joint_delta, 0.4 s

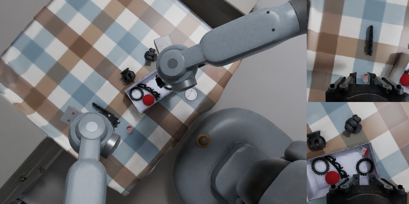R joints -9 65 -57 80 144 0 70, 412 -68 84, 0 -1 -100, -51 -86 1, 18. L joints 0 -53 61 -80 -142 28 -63, 452 177 111, 0 1 -100, 17 -99 -1, 25. Camera 373 57 952, 4 -4 -100, -76 -65 0

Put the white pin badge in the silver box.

R432425461673389638506536 L500500500500500500500499
